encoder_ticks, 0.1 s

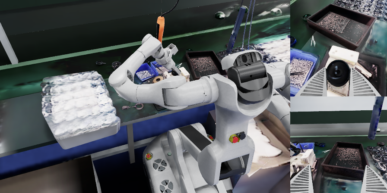R joints -143 4 7 -167 5 -25 6, 356 -251 175, 93 1 -36, 0 -100 -3, 119. L joints 11 45 57 -111 -50 68 -27, 539 -21 130, 22 -56 -80, -93 -38 0, 54. Camera -528 529 1081, 67 -22 -71, -31 -95 0
416,2096,2133,148,2107,1768,2121,119,2178,2557,2693,782,1476,2819,1738,54

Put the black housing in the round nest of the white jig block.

416,2096,2133,148,2107,1768,2121,119,2160,2571,2729,787,1445,2791,1765,43
